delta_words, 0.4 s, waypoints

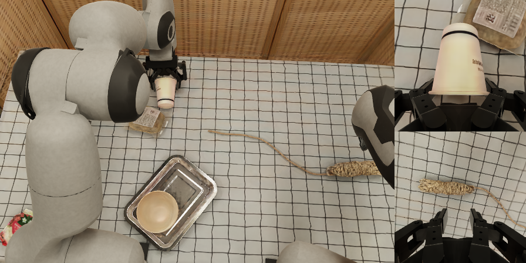R 440 805 302, 0 100 0, -99 0 -14, 35. L -104 1000 576, 1 93 -38, -100 0 -4, 68. Camera 1025, 0 92 38, 100 0 0

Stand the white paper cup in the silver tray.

R right 0 tipaway 0 close 1 L right 1 up 80 near 8 tipaway 3 ccw 2 open 1
